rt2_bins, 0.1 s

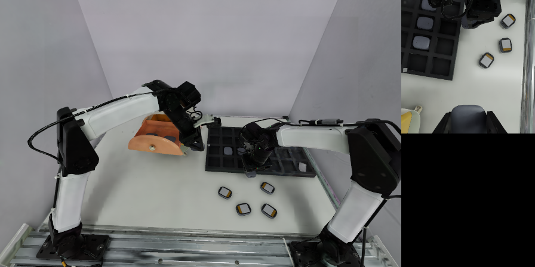R 289 -211 71, 17 4 -98, -21 98 0, 43. L 286 8 219, 0 -50 -87, -99 -10 6, 40. Camera -174 2 672, 75 1 -66, 2 -100 2

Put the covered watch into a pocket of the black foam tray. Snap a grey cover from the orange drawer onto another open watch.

0 137 122 129 128 128 121 158 122 121 120 128 128 129 160
